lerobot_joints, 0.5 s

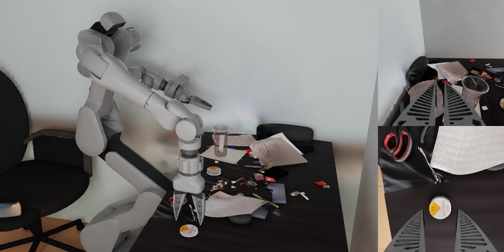R joints 27 -58 -129 -66 19 -2 62, 531 -467 59, -1 0 -100, 100 1 -1, 76. L joints 141 -4 -11 -163 -9 26 1, 353 309 208, 91 12 -40, 13 -99 0, 17. Camera 967 -1665 860, -32 88 -34, 94 34 0
{"right_j1.pos": 26.5, "right_j2.pos": -57.8, "right_j3.pos": -128.8, "right_j4.pos": -65.9, "right_j5.pos": 19.2, "right_j6.pos": -1.8, "right_j7.pos": 61.8, "right_grip.pos": 63, "left_j1.pos": 140.7, "left_j2.pos": -4.0, "left_j3.pos": -10.6, "left_j4.pos": -163.4, "left_j5.pos": -9.0, "left_j6.pos": 26.1, "left_j7.pos": 0.9, "left_grip.pos": 14}

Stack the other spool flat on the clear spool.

{"right_j1.pos": 25.6, "right_j2.pos": -57.1, "right_j3.pos": -129.2, "right_j4.pos": -64.7, "right_j5.pos": 19.9, "right_j6.pos": -1.3, "right_j7.pos": 60.8, "right_grip.pos": 65, "left_j1.pos": 140.7, "left_j2.pos": -4.0, "left_j3.pos": -10.6, "left_j4.pos": -163.4, "left_j5.pos": -9.0, "left_j6.pos": 26.1, "left_j7.pos": 0.9, "left_grip.pos": 15}
